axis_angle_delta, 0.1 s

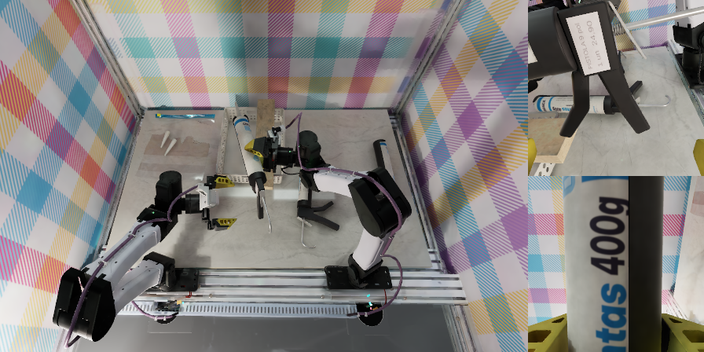R 327 36 251, 13 99 0, 1 0 -100, 49. L 184 87 205, 13 -97 -21, -98 -9 -19, 100. Camera -189 -9 980, 51 0 -86, -1 -100 -1

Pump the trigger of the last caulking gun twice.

right gripper: 0.6
left position: 2.1 -2.9 -1.0; rotation: -0.32 0.27 0.91 7.9; gripper: 10.0
